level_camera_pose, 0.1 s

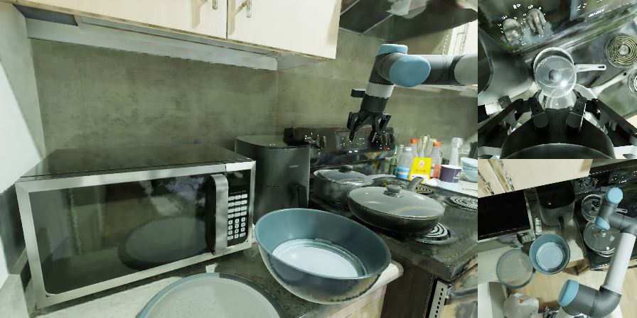R 449 84 836, -2 95 30, 100 0 7, 62. Camera 407, 1 21 98, 100 -3 0
R612521459498595530600500507062

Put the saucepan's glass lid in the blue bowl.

R612528463498595530600500507062
